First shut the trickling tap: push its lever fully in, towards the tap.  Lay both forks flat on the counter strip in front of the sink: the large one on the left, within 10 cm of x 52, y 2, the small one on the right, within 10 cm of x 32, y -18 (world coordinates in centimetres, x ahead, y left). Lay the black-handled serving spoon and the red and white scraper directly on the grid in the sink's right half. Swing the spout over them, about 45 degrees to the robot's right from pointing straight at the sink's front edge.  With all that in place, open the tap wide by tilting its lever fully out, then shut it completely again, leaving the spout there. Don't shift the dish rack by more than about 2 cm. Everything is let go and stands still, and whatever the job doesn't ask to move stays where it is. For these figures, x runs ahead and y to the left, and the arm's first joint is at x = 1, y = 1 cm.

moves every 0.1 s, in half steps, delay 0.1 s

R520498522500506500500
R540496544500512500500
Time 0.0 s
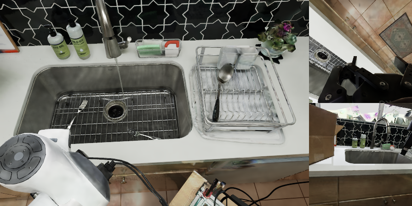C559 R437656277481598510435496424088e544564202

R560494566502520500500
R573492577502522498500
R577490577504522498500
R580488574504522498500
R580486572504522498500
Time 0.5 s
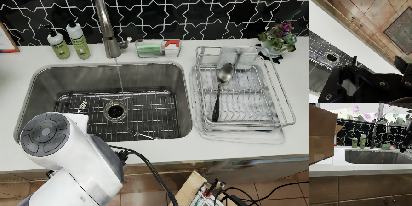C559 R446655288482598512427495432088e544564202

R580486570504522496500
R580486570504522496500
R578486571502522496500
R576486571502522496500
R576486573502524496500
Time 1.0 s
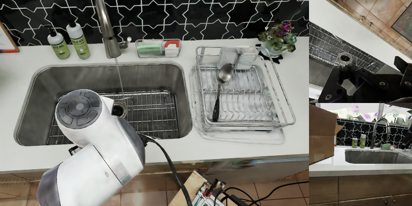C559 R459654302484597516418496442088e543564201

R575488575502524496500
R575490575500524496500
R573490577500524496500
R573492579500524496500
R571492579500524496500
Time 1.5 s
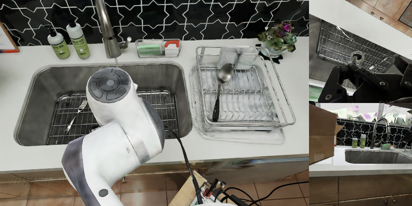C559 R472652314487597519411497454088e541563201

R573492581502524496500
R573492581502526496500
R571492581502524496500
R569492581502524496500
R563494576502522496500
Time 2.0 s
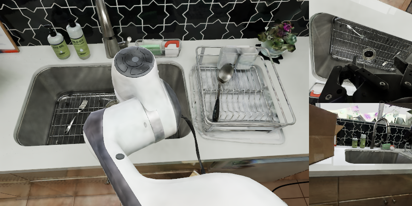C559 R484651327490597521406498467088e537562206

R556496569502520496500
R547496559502516496500
R534496545502512496500
R529496539502510496500
R525496534502510496500
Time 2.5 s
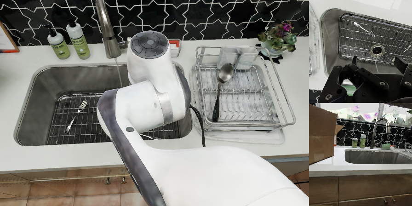C559 R492650337493597522403498476088e534561211

R525496530502510496500
R526498528502510496500
R526498526502508498500
R526498526502508498500
R526498526504508498500
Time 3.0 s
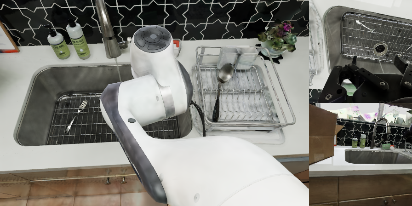C559 R495650340494597522402499480088e533561213

R522498522504506498500
R516498518502504498500
R513498515
R511498513
R511498511
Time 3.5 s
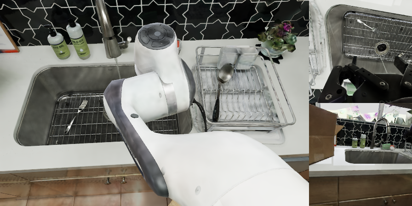C559 R497649342494597523402499482088e533560214

R509498511
R509498509
R507500507
R504500504
hold
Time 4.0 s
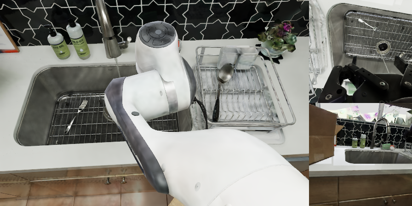C559 R498649343495597523402499482088e533560215

hold
hold
hold
R497498530506496505494
R495496560509494509494
R494498562509492509500
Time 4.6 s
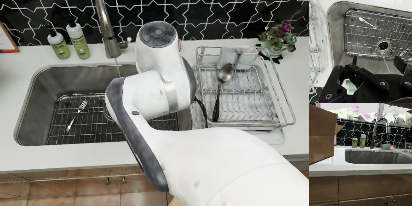C559 R498649345495597525402499483084e532560216

R489500573509488513492
R482498583509484515492
R479496593510482517494
R483496577509484513500
R483498581509484513492
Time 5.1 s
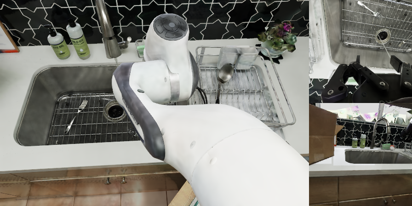C559 R498648359487594532403494478074e530560225

R480496587511482515492
R479494597512482517495
R485494581511484513500
R484496585511484511492
R480494589513482513492
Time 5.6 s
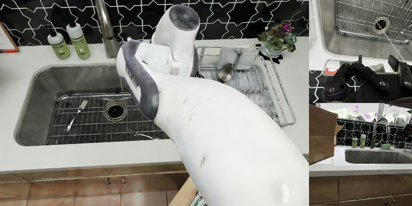C559 R497647374477590537405488471065e525562235

R479492598515482515494
R482494583513484513500
R484494587513484511492
R482494591515484513492
R481492601515482515494
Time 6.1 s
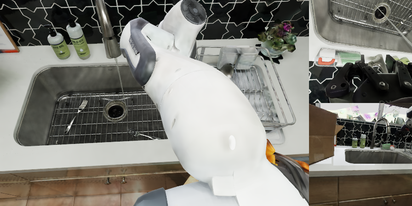C559 R496646389468585542408483464052e519565246

R484494583511484513500
R480494585511482513492
R476492582513480513492
R473490580513480515494
R473490574511482513500
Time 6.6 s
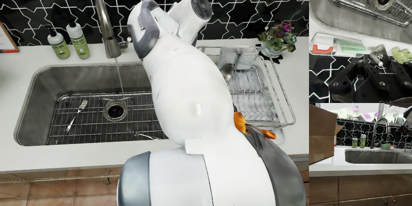C559 R496645404460579546412480457041e516570258

R475492556509484511500
R474490546507486511495
R474490538507486511495
R475488534507486511500
R475488528507488511500
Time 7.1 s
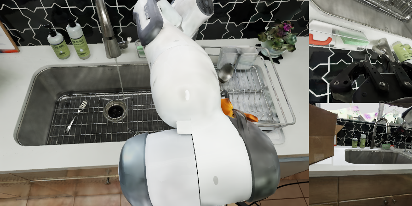C559 R495645413455575548415478453036e515575266

R476488526505488509500
R476490522505488509500
R474490522505488509500
R476490520507488511500
R477490514505488509500
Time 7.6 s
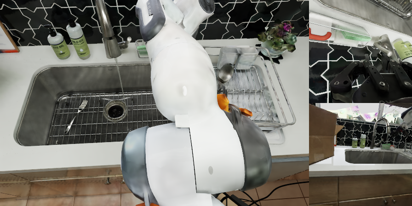C559 R495645418452574548416478451036e515578270

R477490508505490509500
R478490504503490506500
R476490500503490506500
R476490498503490506500
R478490498503490506500
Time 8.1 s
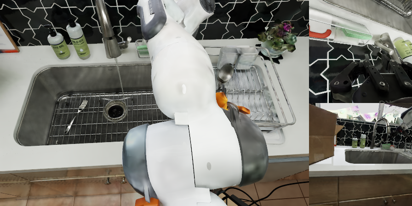C559 R495645419451573548417477450036e515579271

R482492498501492506500
R490496499502496504500
R496498500
hold
hold
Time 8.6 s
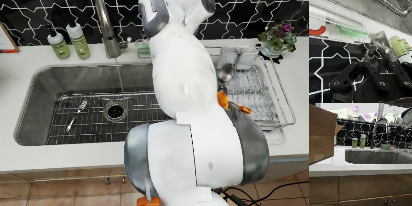C559 R492644419447571547419476446036e515580272

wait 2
R487522515
R473544530
R473544532
R472550540
R476546544
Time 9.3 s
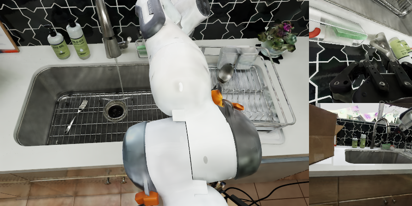C559 R488649421446571546420474446036e514582274

R478538542
R475526532
R474514520
R473504512
R479496506
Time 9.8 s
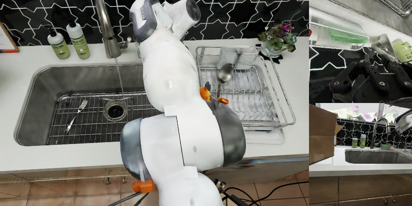C559 R483655425446571546420474445036e512587279

R482494502
R482496500
R480496498
R476496496
R478496494
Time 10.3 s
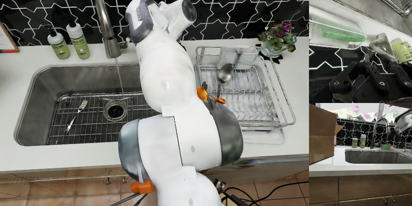C559 R480655425446570546420475445036e511587279

R484498495500506500500
R489498493498506500500
R489498493498506500500
R489500493498506500500
R489498493498506500500
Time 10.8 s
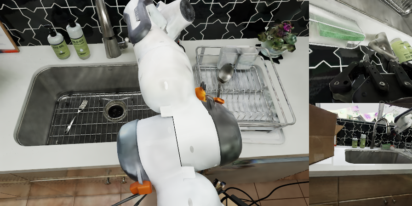C559 R479655425446570547420476445036e511587279

R489500491
R489500489
R489500487
R489500487
R489500487
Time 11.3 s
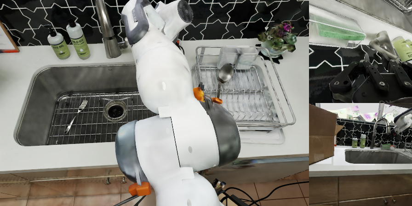C559 R479655426448570549418476448036e510587278

R489500487
R489500487
R489500487
R510484479
R529468470
R542466460496494498500
R553468451495490493500
R554500439491482487500
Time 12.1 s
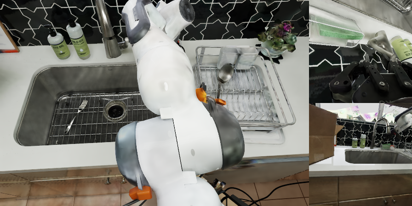C559 R480652424447570548419475447036e511585277

R553530429488476481500
R545556424488470475500
R541568421488468473500
R536562431490470475500
R534560431490470475500
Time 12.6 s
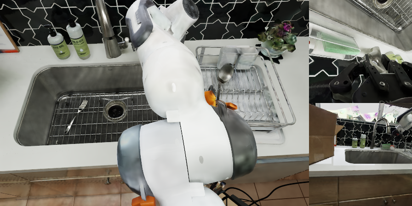C559 R484659412450579535424479439036e512581273

R534560431490468475500
R534554435490470477500
R536556433490470477500
R536558431490470477500
R537562429490470477500
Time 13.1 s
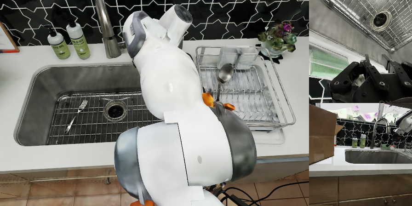C559 R484671400456587521432483428036e511580272

R537562427490470477500
R537562425492472479500
R539560425492472479500
R537540445495478484500
R537540447495480486500
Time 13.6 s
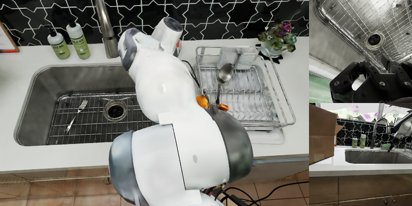C559 R485685386465593508443485419036e510580270

R537542447495480484500
R540552439495478484500
R538538457497482486500
R536540457499482486500
R536544455499482486500
